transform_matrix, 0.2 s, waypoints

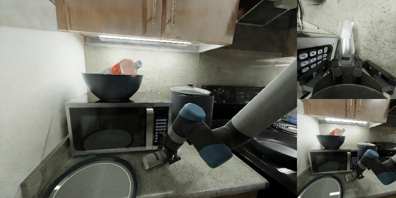R 592 169 37, 46 8 -89, -89 -7 -46, 50. Camera 178 456 417, 88 -43 -22, -43 -90 3
matrix: 0.093 -0.885 0.456 0.592 -0.995 -0.066 0.076 0.169 -0.037 -0.461 -0.887 0.037; gripper: 0.050

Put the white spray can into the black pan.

matrix: 0.093 -0.886 0.455 0.568 -0.995 -0.066 0.076 0.165 -0.037 -0.460 -0.887 0.082; gripper: 0.010
